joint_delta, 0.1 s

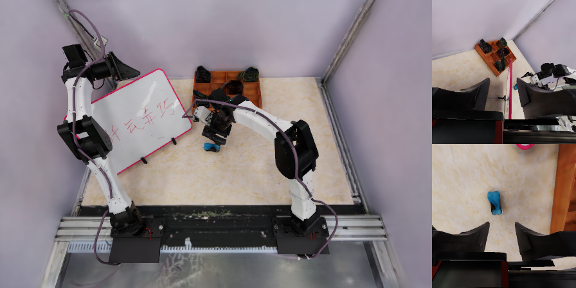R joints 38 119 100 -50 -12 -35, 353 -9 86, 13 39 -91, 96 -27 2, 64. L joints 20 134 135 -36 75 -5, 550 324 270, 52 -84 -16, -60 -49 64, 66. Camera -112 -19 860, 49 3 -87, 0 -100 -3

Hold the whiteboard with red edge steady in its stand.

R505514530455484462499 L506522553460528523499
